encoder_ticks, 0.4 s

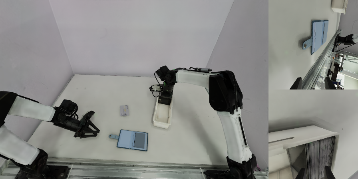R joints 30 129 105 -47 18 -48, 469 -190 72, 42 -11 -90, 87 -24 43, 25. L joints -12 85 25 -13 61 -20, 179 211 65, -6 -88 -47, -3 -47 88, 33. Camera -183 19 664, 76 0 -65, 2 -100 2
2389,3519,3246,1508,2251,1503,25,1911,3010,2328,1904,2739,1815,33

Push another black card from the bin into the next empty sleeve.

2389,3532,3252,1507,2251,1498,24,1911,3010,2328,1904,2739,1815,34
